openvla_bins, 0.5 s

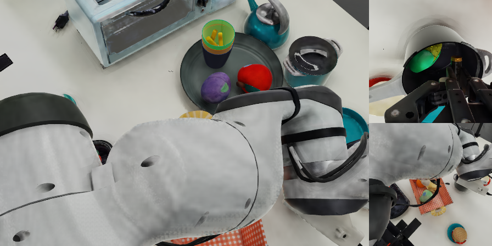R 257 118 908, -6 20 98, -80 -60 7, 13. Camera 960, 0 -45 -89

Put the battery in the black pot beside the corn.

126 132 147 127 128 128 1
